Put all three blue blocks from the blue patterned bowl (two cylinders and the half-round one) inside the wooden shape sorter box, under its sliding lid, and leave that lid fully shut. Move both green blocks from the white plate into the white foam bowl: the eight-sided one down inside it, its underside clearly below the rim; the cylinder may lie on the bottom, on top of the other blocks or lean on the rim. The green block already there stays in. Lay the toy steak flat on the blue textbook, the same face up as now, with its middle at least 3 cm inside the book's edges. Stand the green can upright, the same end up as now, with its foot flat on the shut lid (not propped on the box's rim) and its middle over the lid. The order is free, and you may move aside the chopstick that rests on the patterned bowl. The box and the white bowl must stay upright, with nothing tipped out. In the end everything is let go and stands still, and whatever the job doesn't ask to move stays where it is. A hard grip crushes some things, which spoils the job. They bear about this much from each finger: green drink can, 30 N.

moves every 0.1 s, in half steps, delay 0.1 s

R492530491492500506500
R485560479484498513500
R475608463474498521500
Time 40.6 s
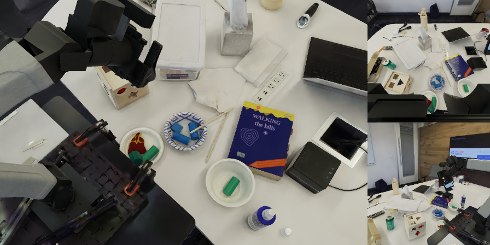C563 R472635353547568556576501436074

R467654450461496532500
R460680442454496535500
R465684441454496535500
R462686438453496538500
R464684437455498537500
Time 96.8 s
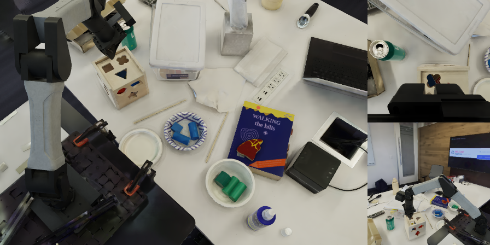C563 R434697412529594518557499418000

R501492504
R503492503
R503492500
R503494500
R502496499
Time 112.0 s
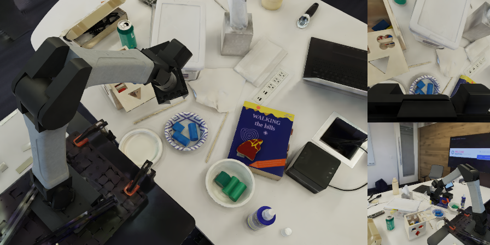C563 R493693366511590542594477524044

R539634440483508542500
R526624459489506534500
R521604478495504525500
R504584492500500518500
R492574496500498516500
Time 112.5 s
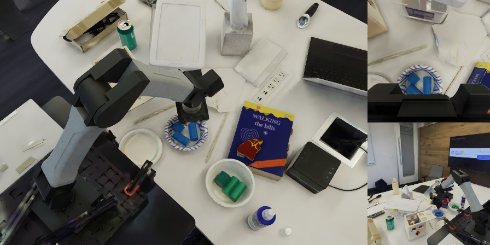C563 R505715357500594533598494517044

R485552497503498513500
R489532499505498509500
R495516504507498505500
R499510506507498505500
R498510504507498505500
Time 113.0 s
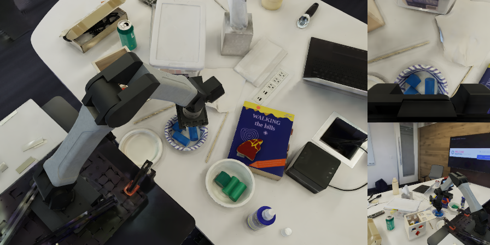C563 R504722356496595530598498517044

R498510504507498505500
R497512503505498503500
R498510501
R500508500
R499504498
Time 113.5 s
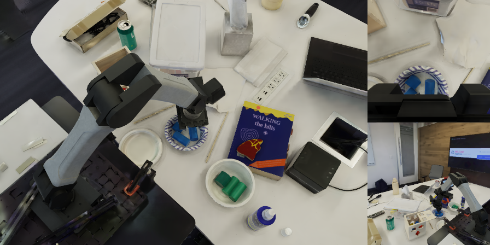C563 R503723357495594533598499518044

hold
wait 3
R497510497498502501500
R499520498
R499518498
R499520498
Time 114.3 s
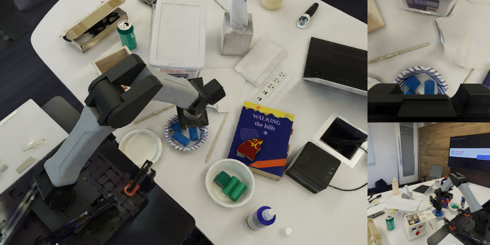C563 R504724357495594534598499518044

R503516500498504501500
R505514503
R507516505
R509514505502506499500
R511512507502506499500
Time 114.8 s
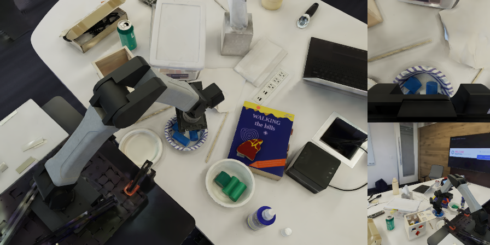C563 R503729357493594532598501518044

R511506507502506499500
R511502507502506499500
R509498505
R509496505
R507496505
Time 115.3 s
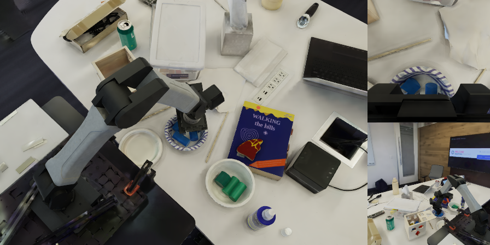C563 R503730357493594533598501518044

R507496505
R505496503
R504498502
R501500502
hold
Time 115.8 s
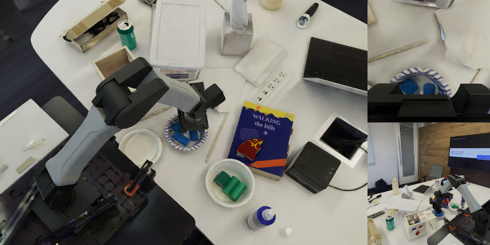C563 R504730358495594534599500516044

hold
hold
hold
R499500498500498500472
R499500498500500500472
